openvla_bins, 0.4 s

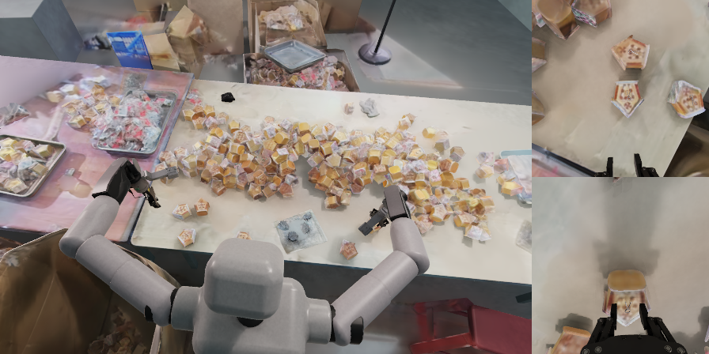R 509 206 1341, 7 44 89, -59 -70 39, 30. L -479 111 1274, 9 52 85, 39 77 -51, 29. Camera 1276, 2 -56 -83

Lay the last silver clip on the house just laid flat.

130 117 113 128 128 128 110 128 128 128 128 128 128 109
